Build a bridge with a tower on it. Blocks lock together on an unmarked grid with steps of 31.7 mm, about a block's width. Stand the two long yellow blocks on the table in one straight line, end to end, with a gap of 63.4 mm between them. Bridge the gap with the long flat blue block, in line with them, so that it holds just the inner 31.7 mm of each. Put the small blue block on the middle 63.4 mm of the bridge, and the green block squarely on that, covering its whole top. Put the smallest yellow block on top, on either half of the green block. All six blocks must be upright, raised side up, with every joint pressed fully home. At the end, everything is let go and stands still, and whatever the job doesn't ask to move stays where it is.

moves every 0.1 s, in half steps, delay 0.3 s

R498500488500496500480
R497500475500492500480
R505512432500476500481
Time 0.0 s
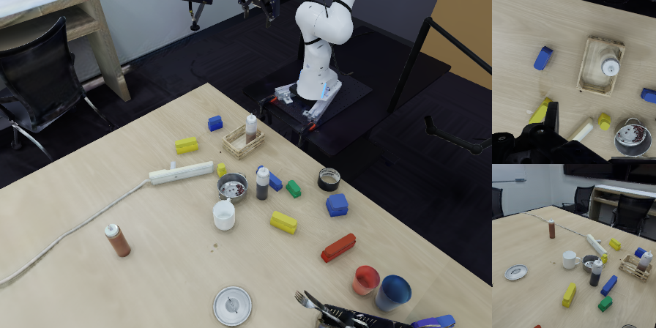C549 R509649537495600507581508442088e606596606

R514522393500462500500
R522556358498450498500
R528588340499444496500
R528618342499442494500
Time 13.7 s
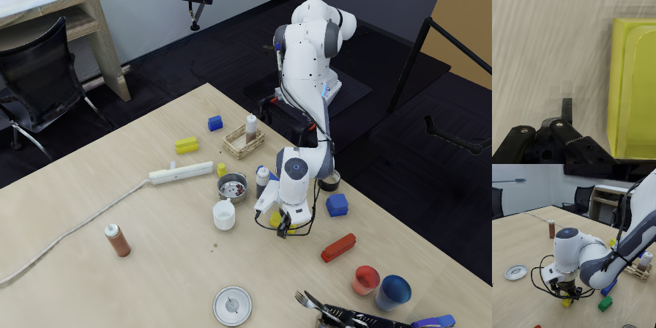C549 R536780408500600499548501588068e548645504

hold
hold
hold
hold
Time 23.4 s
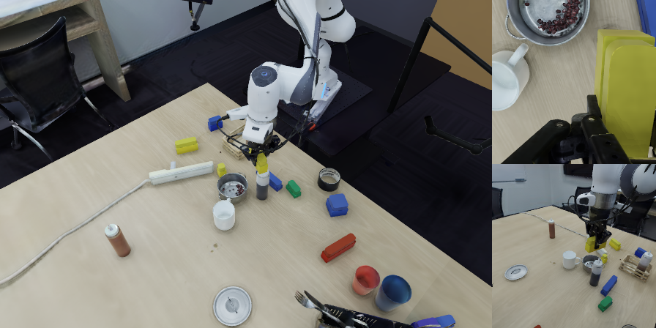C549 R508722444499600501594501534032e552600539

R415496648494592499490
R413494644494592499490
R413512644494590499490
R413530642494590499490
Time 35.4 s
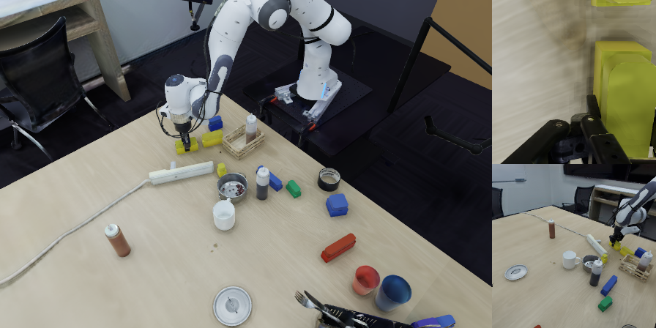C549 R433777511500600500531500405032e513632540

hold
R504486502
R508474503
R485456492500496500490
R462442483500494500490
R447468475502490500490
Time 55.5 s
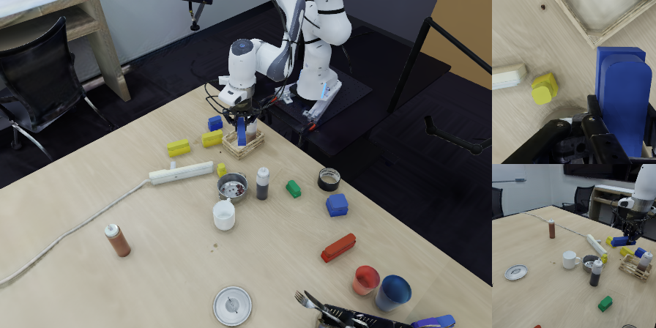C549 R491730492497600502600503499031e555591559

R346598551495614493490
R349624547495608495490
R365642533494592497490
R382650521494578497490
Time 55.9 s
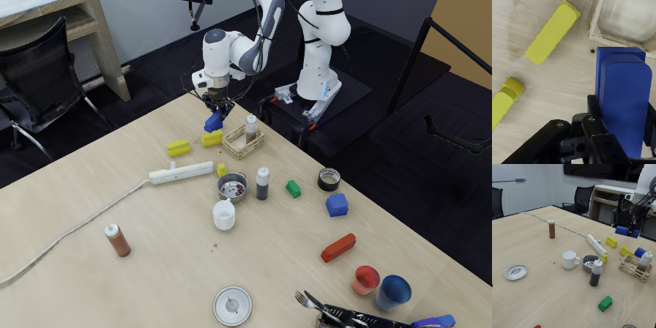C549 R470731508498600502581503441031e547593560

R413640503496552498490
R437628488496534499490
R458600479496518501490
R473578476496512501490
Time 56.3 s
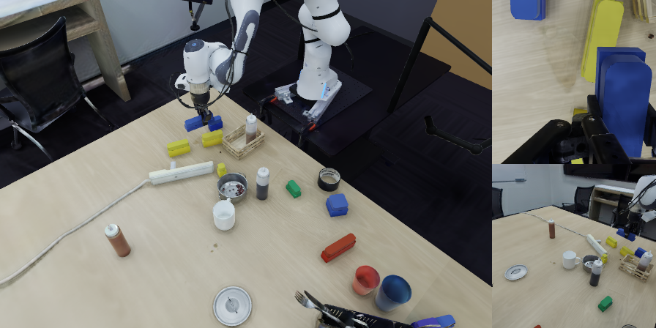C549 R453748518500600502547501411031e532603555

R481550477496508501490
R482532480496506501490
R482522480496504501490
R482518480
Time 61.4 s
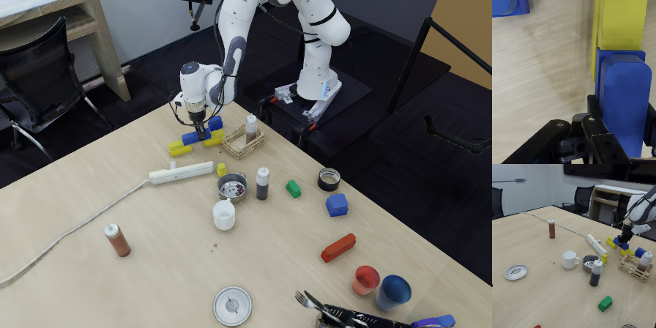C549 R449768517501600501536500407031e520616548

R483530492
R481526492
R481526492
R481526492
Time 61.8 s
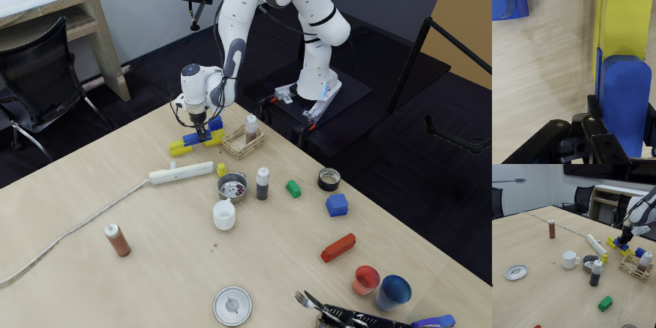C549 R450770518501600501536500407031e519618548

R483526492
R489526495
R492526497
R500500500
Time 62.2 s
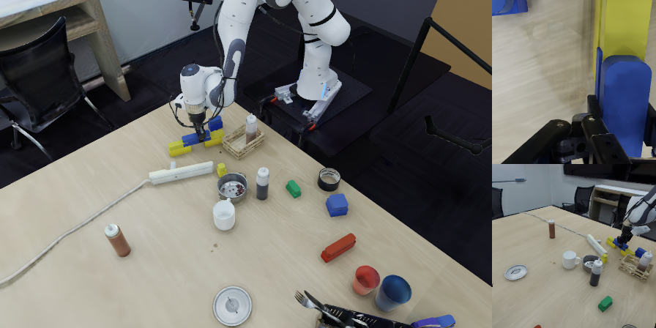C549 R449770517501600500536500407031e519618548

hold
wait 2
R500500500500500500535
R500500500500500500535
R500500500500500500535
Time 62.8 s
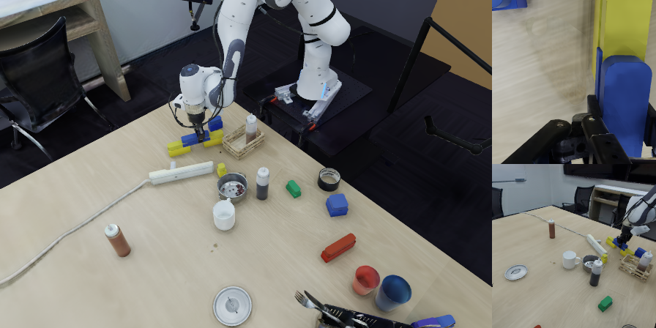C549 R448770517501600500536500407031e518618548

R500498500500500500526
R504488502500500500513
R508478503
R507446505
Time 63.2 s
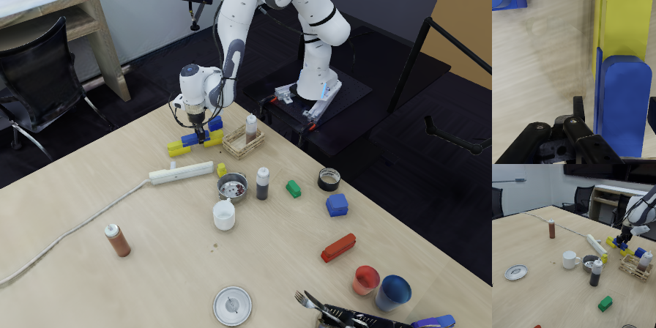C549 R448770517501600500536500407059e518618548

R509414505
R514402518
R524402533500498498500
R549428575502492498500
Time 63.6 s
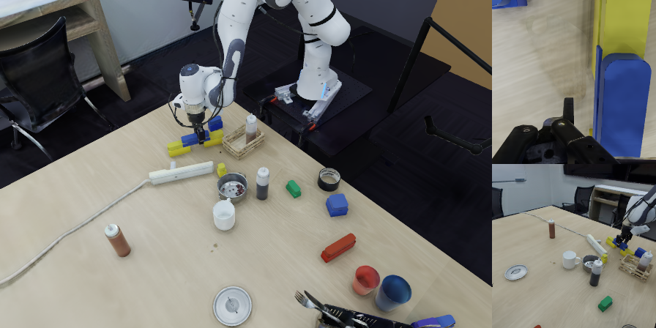C549 R447769516500600500536500407066e519617548

R569452610502490498500
R582472635502488498500
R582480646500488498500
R577496627500490500500
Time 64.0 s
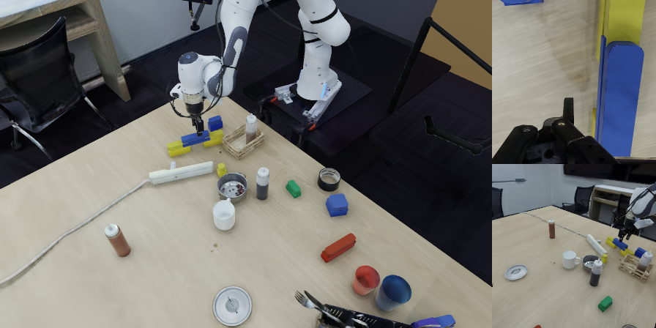C549 R448758520499600500538500408066e524610552

R570510604498492500500
R556512564498494502500
R546510534
R531498510
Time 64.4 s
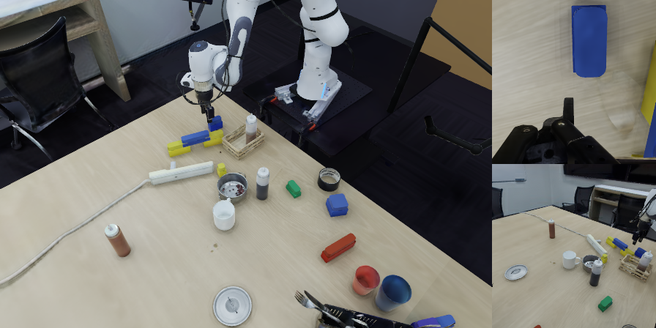C549 R457759541501600501543501410066e527605559

R521492497
R515488496
R510486497
R510486497
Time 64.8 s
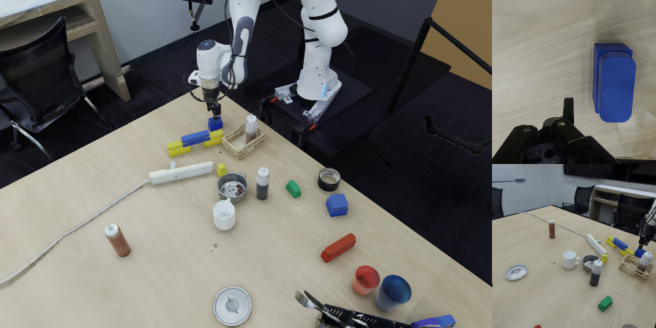C549 R462762548500600501545501411066e527604562

R510486499
R510486499
R510486501
R508490501
R504494501
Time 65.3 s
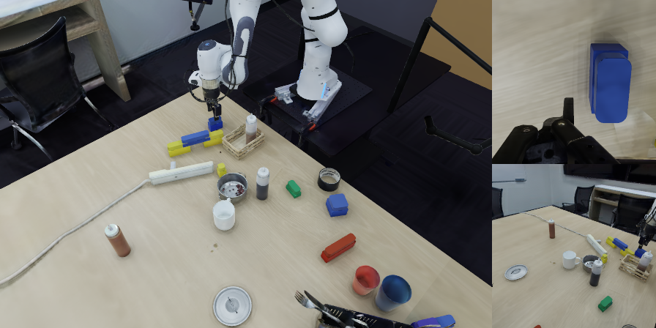C549 R463762547500600501545500411066e527604562

hold
hold
hold
R498504500
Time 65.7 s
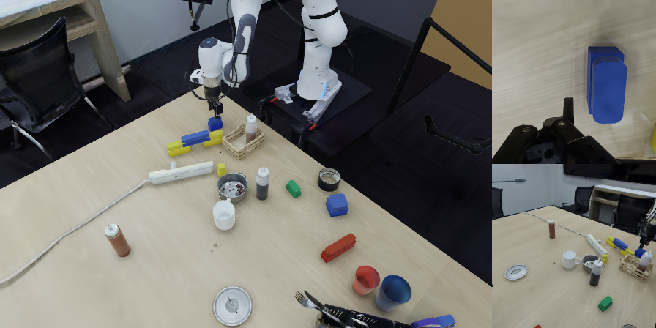C549 R464760547500600500545500411066e528603563

R498504500
R498504500
R498504500
R498504500
R498504500
R498504500
R498504500
R498504500
R498504500
R498504500
R498504500
R490510499
R484516498500498498500
R482538498
R484560498
R488578498
R488588497
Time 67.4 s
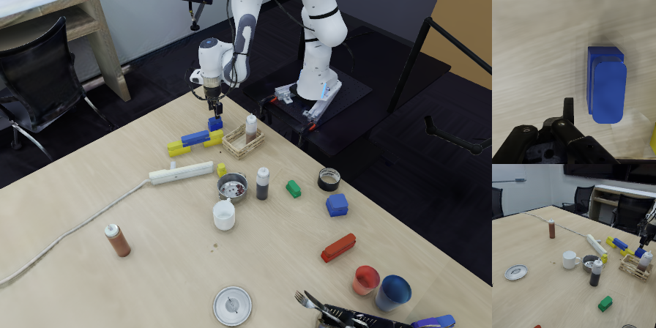C549 R463761547500600500546500411066e528603563

R492580497
R494566497
R494544497
R492524497
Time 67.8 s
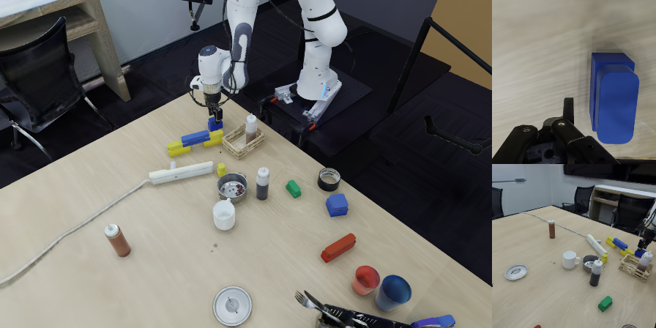C549 R463770547501600500546500411066e522609561

R490508497
R490500497
R492498497
R492498497
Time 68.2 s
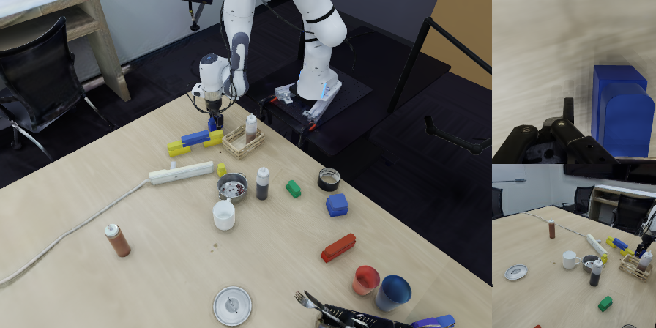C549 R464778547501600501546500411066e517615560

R494498499
hold
hold
hold
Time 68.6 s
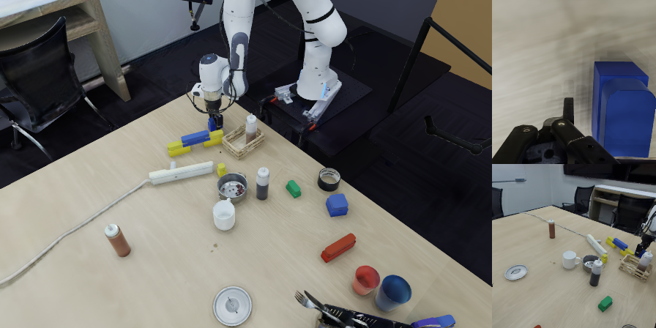C549 R463778547501600500546500411066e516615560

hold
hold
R502500498502500500460
R502500500502500500460
R502500500502500500460
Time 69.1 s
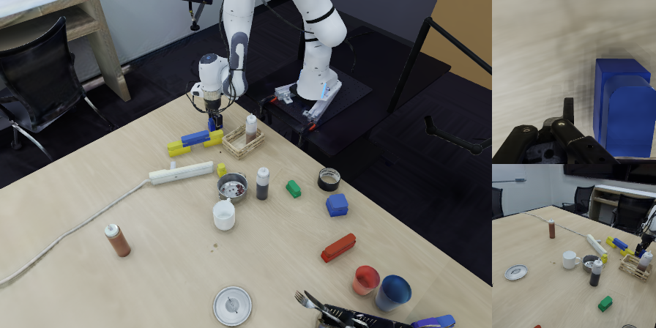C549 R463777547501600500546500411066e516615561

R502500500502500500460
R502500500502500500468
R502500500502500500469
R502500500502500500469
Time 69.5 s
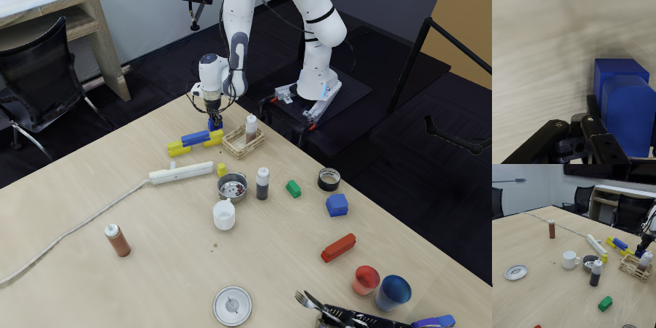C549 R463777547501600500546500411032e516615561

hold
R505488505
R509476505
R499432490
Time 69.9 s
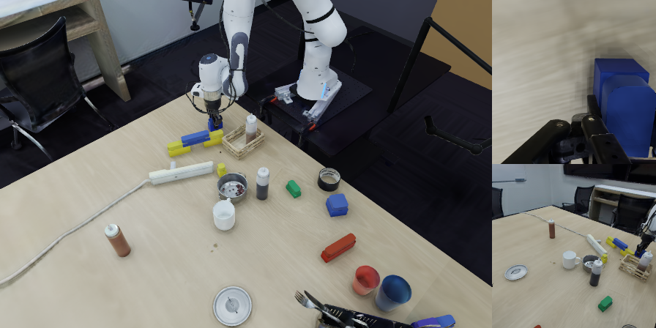C549 R463777547500600500547500412032e516615560

R491386473500504500490
R470348436500508498490
R454324403498512498490
R428342372500514498490
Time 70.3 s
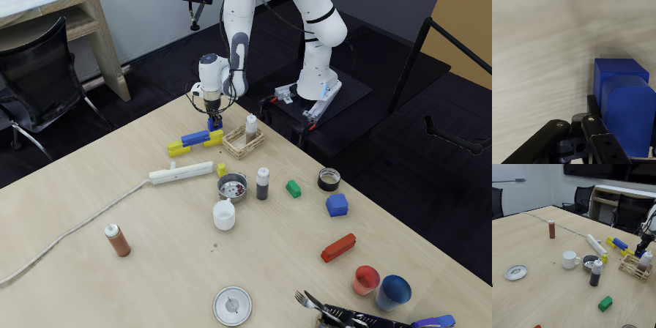C549 R462776546500600501547501412032e518613559

R409372357500516498490
R415446378502514498490
R424512404504512499490
R448560449506508499490
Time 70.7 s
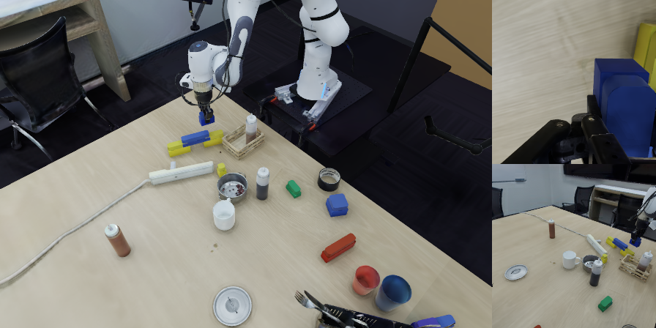C549 R454754530500600499542499409032e528605557

R464584479506506497490
R476570499506504497490
R481544506
R483516506
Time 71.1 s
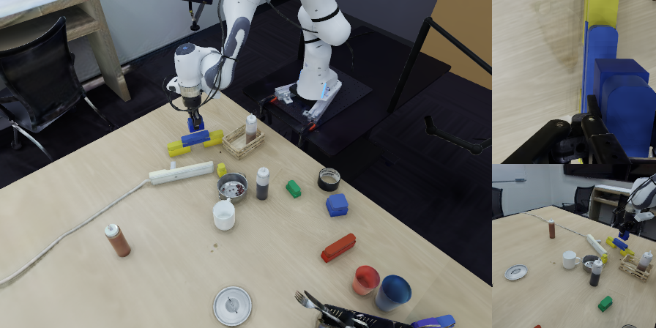C549 R446750514500600499538499408032e527608552

R485498504
R487494504
R489496505
R491496507
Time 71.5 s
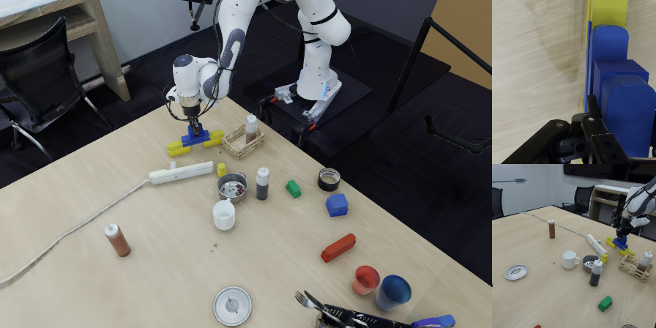C549 R445758514501600500538500407032e523613549

R495498505
R497500506
R499502504
hold
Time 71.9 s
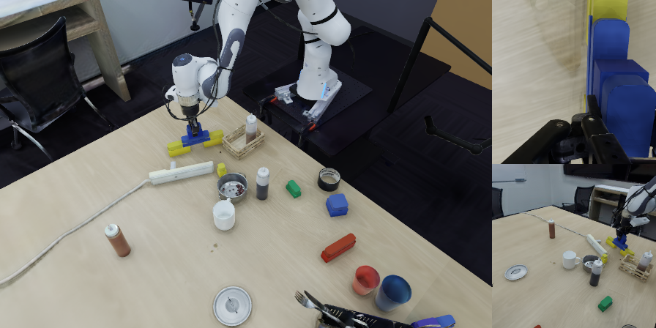C549 R444758514501600500536500407032e523613549

hold
hold
hold
R498506502
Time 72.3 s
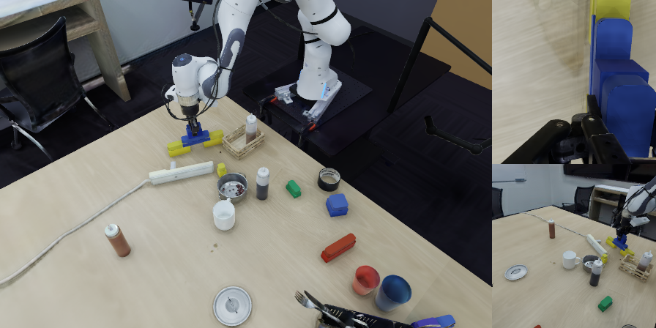C549 R443758515501600501537501407032e522613549

R496510501
R496516499
R494520497
R495516495
R495518495
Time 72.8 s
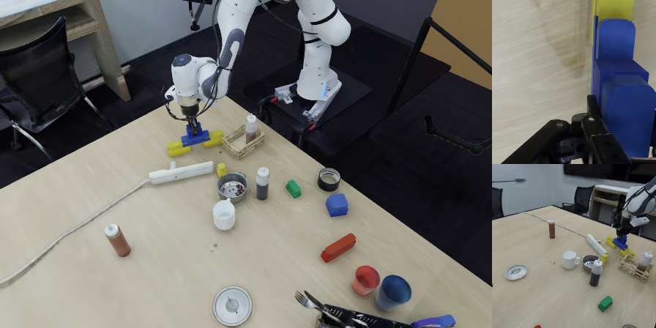C549 R443758515501600501536501407032e522614549

R495518495
R497518496
R497520496
R497522496
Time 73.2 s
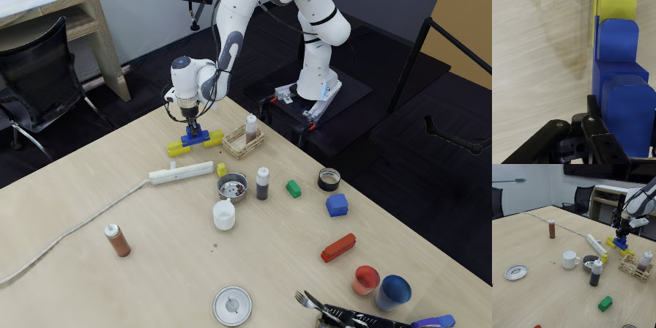C549 R443760515502600502536501407032e521615548

R497520496
R499520496
R499520496
R499520496
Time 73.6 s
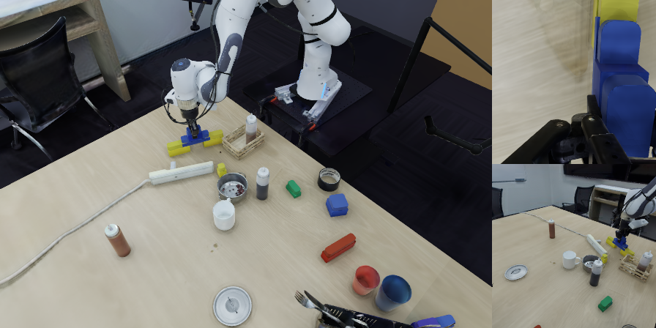C549 R443763515502600502536501407032e520616548

R501524496
R501524496
R501524496
R501524496
R501524496
R501524496
R501524496
R501524496
R501524496
R501514496496500503535
R501502496496500503535
R501502496496500503535
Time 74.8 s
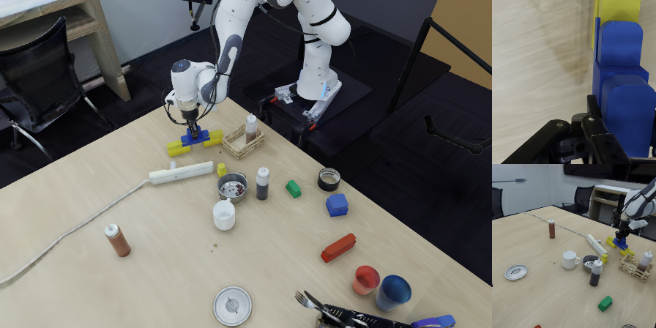C549 R443763515502600502536501407032e520617547

R503500494496500503526
R506490497496500503513
R512480498
R514442498
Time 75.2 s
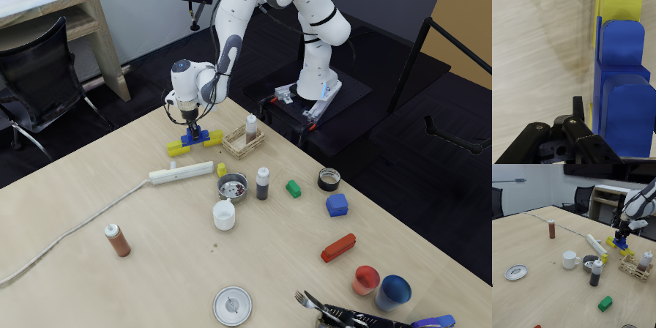C549 R443764516502600502536501407060e519617547

R517402496
R540368483496488501500
R570348475498476500500
R615368450498456500500
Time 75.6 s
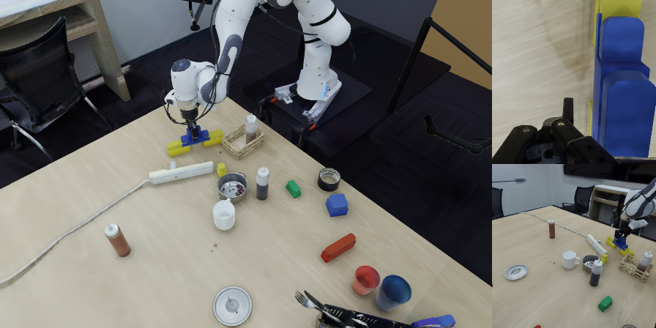C549 R442762515501600502536501407066e521616548

R650398430498440498500
R678438418498430498500
R688468415498424498500
R688482419498422500500
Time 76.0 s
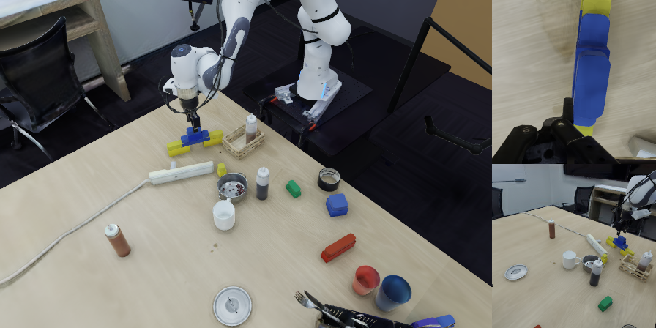C549 R446744510500600501547501412066e529607551

R681488422496420501500
R675486423496420503500
R673484425496420503500
R671482425496420503500
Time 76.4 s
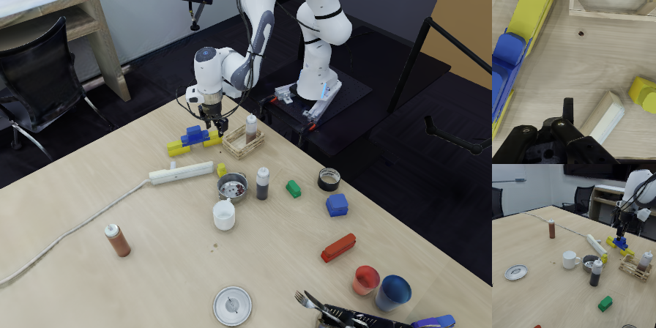C549 R471740494502600502575500434066e540599551

R671482425496420503500
R669482425496420501500
R667484426496420501500
R663486422496418501500
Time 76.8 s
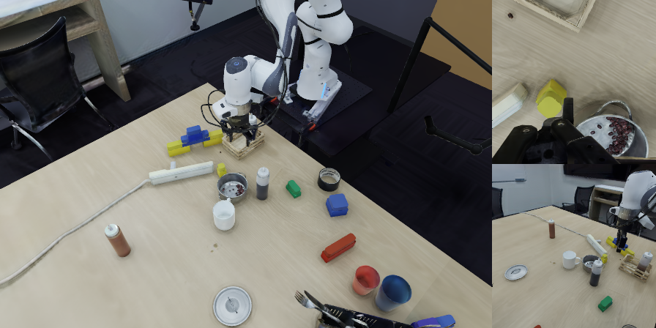C549 R496740480502600502595499468066e547597549

R659486419496418501500
R649498424496424501500
R640510427496428501500
R610550439498442500500
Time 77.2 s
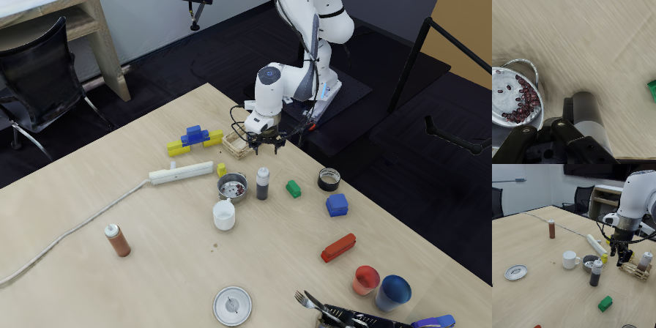C549 R521740466501600502600499508066e553596546

R587590449498452498500
R555624465498468498500
R532644474499480496500
R514630486499492496500
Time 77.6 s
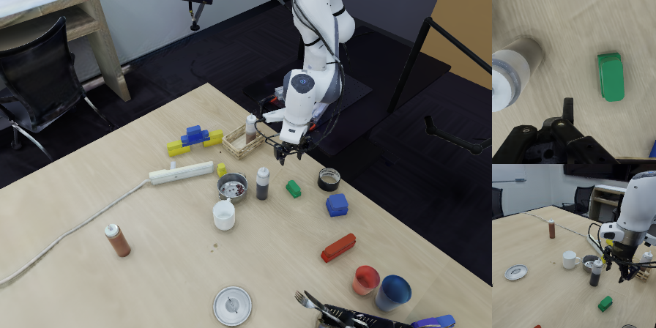C549 R541741456499600501592501540066e556597541

R509608491
R509568493
R511534495
R511510493
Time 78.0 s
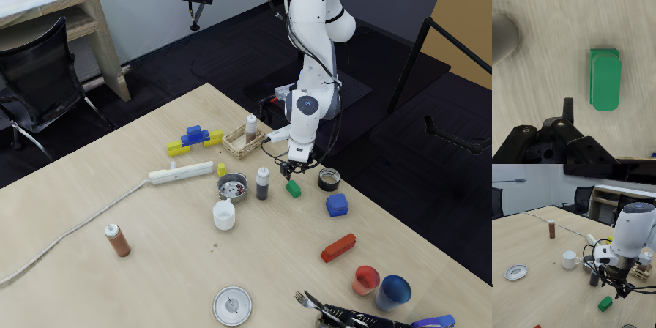C549 R546759454500600502587499549066e551606530

R511496495
R509494495
R508494497
R508496499
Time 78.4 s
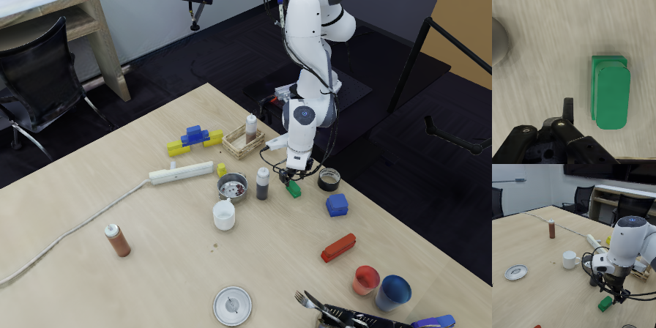C549 R546766454501600502587498549066e549612525

R508496499
R508496501
R508496503
R505496507
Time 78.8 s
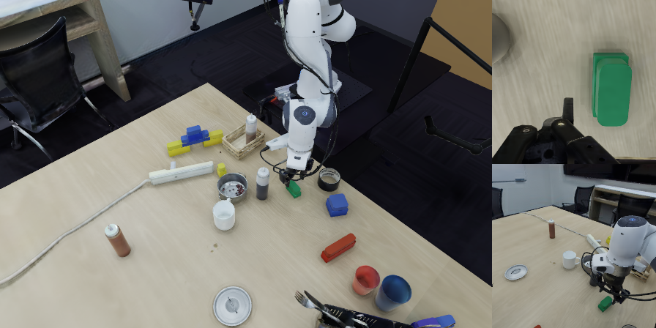C549 R546766453501600502587499549066e549612524

R503496508
R501496508
R499494506
R498494504
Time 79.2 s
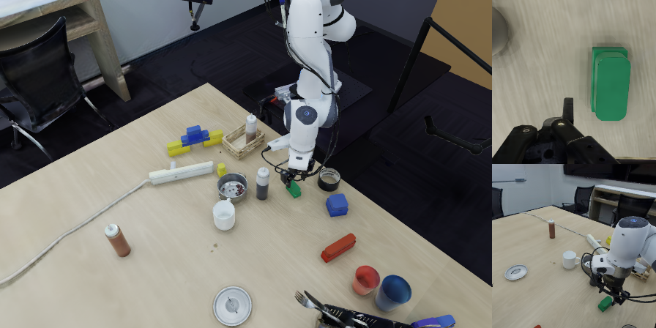C549 R547766452500600501587499550066e550612524

R498492502
R498492502
R500494502
hold
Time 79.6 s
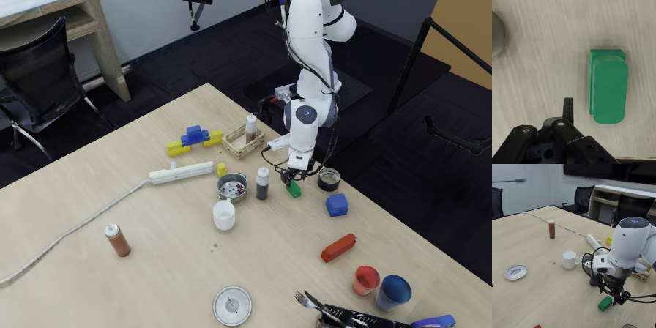C549 R547766453500600501587499550066e550611524

hold
hold
hold
hold
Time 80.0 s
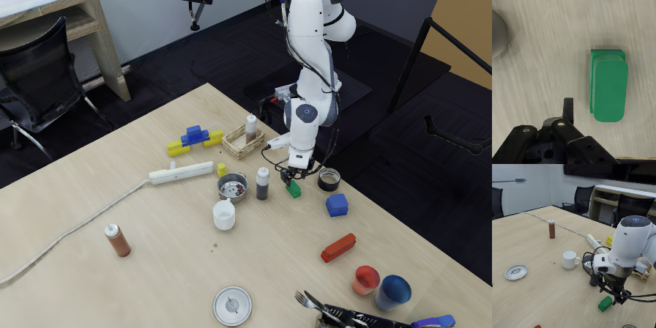C549 R547765453500600500587500550066e550611525

R499508494500498500500
R499512490
R499532490
R499552490
R499572490
R502586486
R502586484
R502578482
R500560482
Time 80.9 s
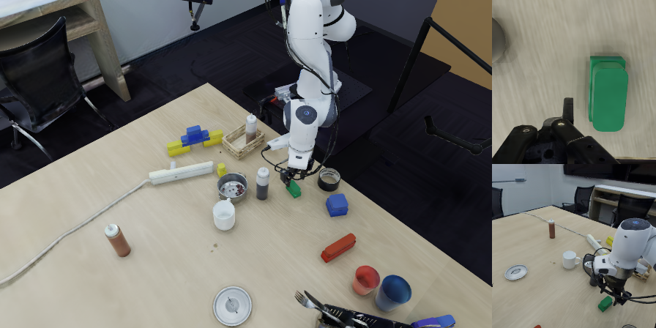C549 R547769455500600501587500550066e550612523

R500544482
R498532482
R498524482
R498522482
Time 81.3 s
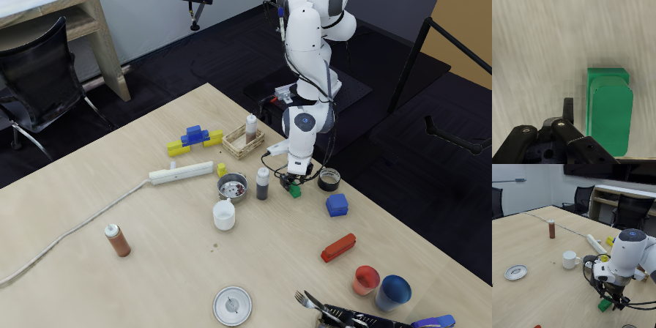C549 R547776455500600501587499550066e549617519

R498522482
R498522482
R498522484
R500520488
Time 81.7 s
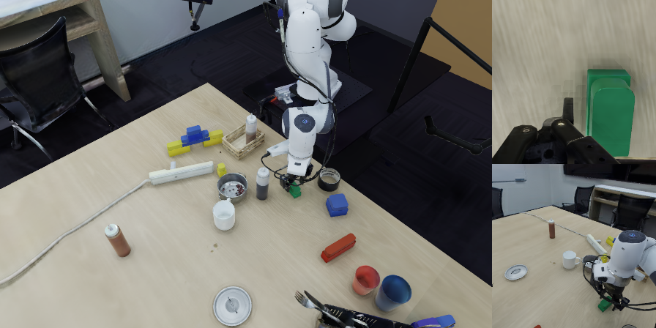C549 R547777455500600501587499550066e549618518

R501514492
R501506496
hold
R498492502
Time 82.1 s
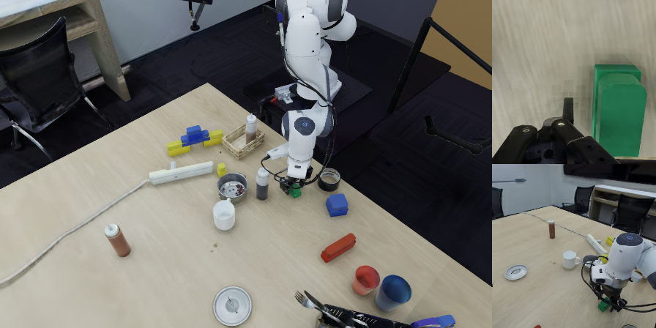C549 R547780453500600500586500550066e549620517

R500492502
R499492504
R499492504
R499492504
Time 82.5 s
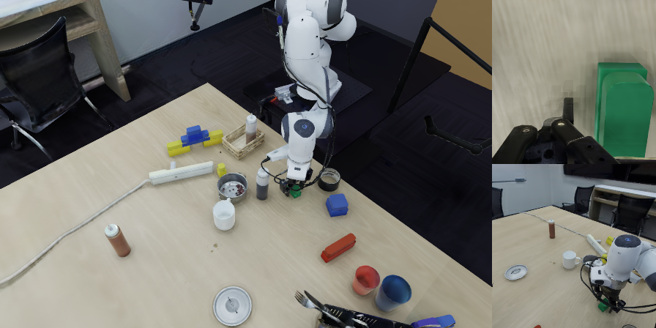C549 R547781452500600500586500550066e549622516

R499492504
R499492504
R499492504
R499492504
R499494506
R501496508
R501498508
R501498508
R501500504
R500500502
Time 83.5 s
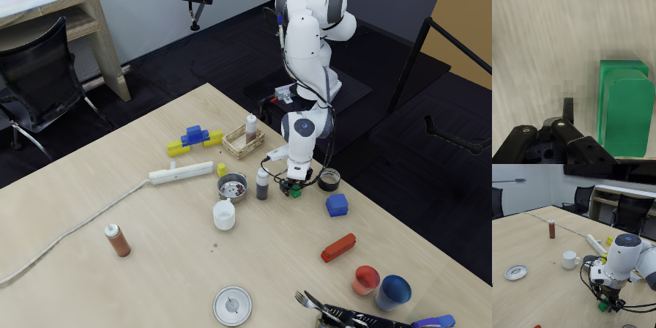C549 R547780452500600500586500550066e549621516

hold
hold
R500500500500500500460
R500500500500500500460
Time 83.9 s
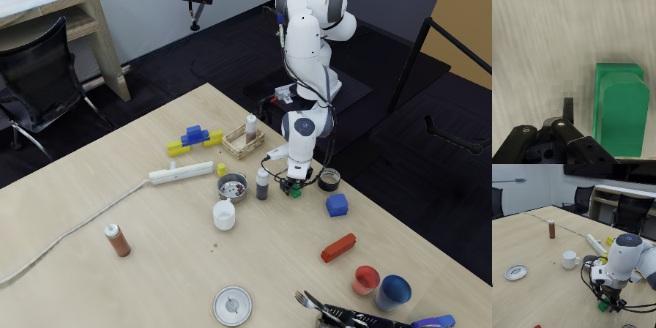C549 R547780453500600500586500550066e549621516

R500500500500500500460
R500498500500500500460
R500498500500500500468
R500498500500500500469
